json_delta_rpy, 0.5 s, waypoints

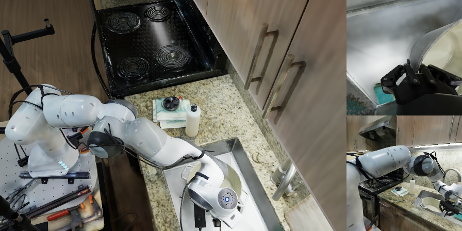R 593 -412 -108, 3 17 -99, 27 95 17, 24. Camera 312 -738 1149, 17 57 -80, 96 -28 0

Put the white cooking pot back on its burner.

{"arm": {"position": {"x": 3.1, "y": -0.7, "z": -0.1}, "rotation": {"roll": -0.2, "pitch": -0.6, "yaw": -0.5}, "grip": 0.00}}
